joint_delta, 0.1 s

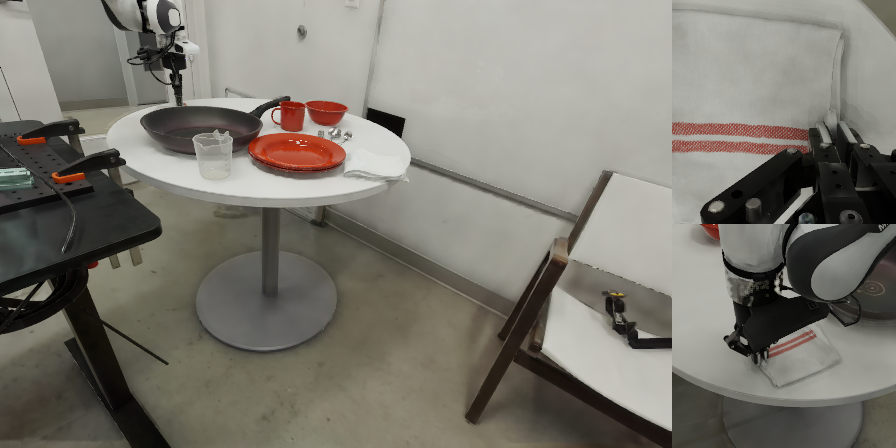R joints 31 64 6 -69 -8 133 66, 611 428 17, 0 0 -100, 45 89 0, 9. Camera 11 -755 341, 69 49 -53, 64 -76 12

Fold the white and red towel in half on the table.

R501492498490501500501491
